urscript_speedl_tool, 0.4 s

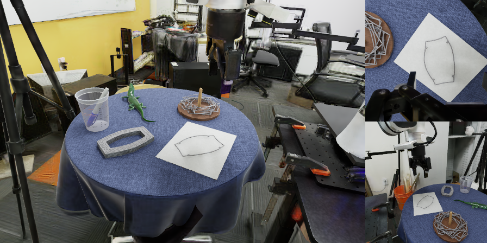R 98 185 492, 7 99 12, 20 11 -97, 88. Camera 378, 3 52 86, 100 -6 0

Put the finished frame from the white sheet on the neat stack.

speedl(in_tool([-0.034, 0.024, 0.139, -0.13, -0.15, -0.19]), a=5)
rq_move(0)
